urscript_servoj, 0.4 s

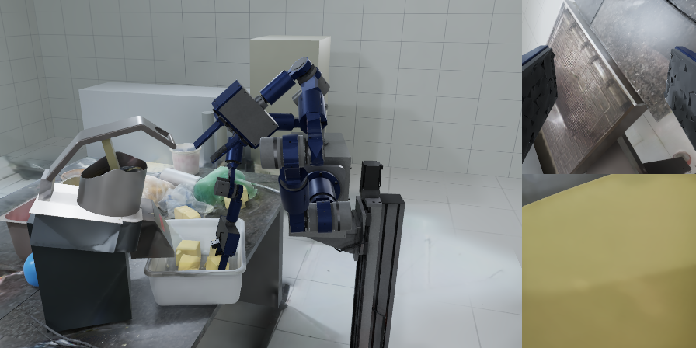R joints 5 107 123 80 -95 31 87, 402 -59 69, 25 8 -96, 33 -94 0, 67. L joints -85 50 0 -108 -122 110 -4, 352 357 651, 74 12 -66, -57 -38 -72, 52. Torso joints 679. Base. Head -24 42. Camera 150 1434 985, 6 -94 -34, -100 -6 0
servoj([0.0849, 1.8733, 2.1537, 1.3979, -1.6541, 0.5436, 1.5160]) # right
rq_move(56) # right
servoj([-1.4844, 0.8731, -0.0062, -1.8868, -2.1335, 1.9172, -0.0724]) # left
rq_move(101) # left
set_torso([0.679])
set_base([0.000, 0.000, 0.0000])
set_head([-0.4189, 0.7320])

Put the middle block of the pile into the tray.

servoj([0.0863, 1.8733, 2.1530, 1.3987, -1.6555, 0.5436, 1.5188]) # right
rq_move(60) # right
rq_move(100) # left
set_head([-0.4166, 0.7316])
